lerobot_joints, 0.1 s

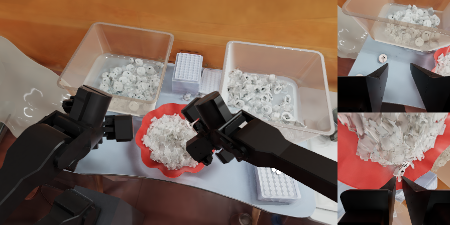R joints 54 110 78 -25 11 -97, 312 58 73, 47 32 -82, 40 75 52, 10. L joints -12 47 41 -52 -21 -25, 219 326 136, 56 25 -79, 34 -94 -6, 40. Camera 27 82 636, 48 13 -87, 26 -97 -1
{"right_j1.pos": 54.0, "right_j2.pos": 110.5, "right_j3.pos": 78.1, "right_j4.pos": -24.5, "right_j5.pos": 10.7, "right_j6.pos": -97.1, "right_grip.pos": 11, "left_j1.pos": -12.3, "left_j2.pos": 47.1, "left_j3.pos": 40.7, "left_j4.pos": -51.7, "left_j5.pos": -21.4, "left_j6.pos": -25.1, "left_grip.pos": 46}

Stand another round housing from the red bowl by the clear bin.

{"right_j1.pos": 53.8, "right_j2.pos": 112.3, "right_j3.pos": 78.8, "right_j4.pos": -23.1, "right_j5.pos": 10.7, "right_j6.pos": -97.2, "right_grip.pos": 12, "left_j1.pos": -12.3, "left_j2.pos": 47.1, "left_j3.pos": 40.7, "left_j4.pos": -51.7, "left_j5.pos": -21.4, "left_j6.pos": -25.1, "left_grip.pos": 47}
